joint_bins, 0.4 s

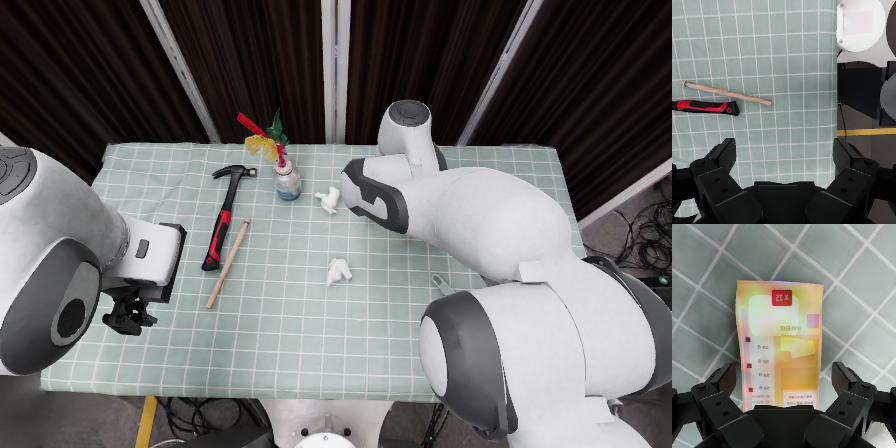R joints 8 40 4 -101 -4 140 110, 644 -111 24, -1 0 -100, -63 78 1, 85. L joints -1 -40 1 -153 1 111 45, 327 253 301, -3 0 -100, -100 0 3, 85. Camera 206 -22 896, 39 3 -92, 8 -100 1

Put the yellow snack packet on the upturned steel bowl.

128 128 128 128 128 128 128 250 128 128 128 128 128 128 128 255
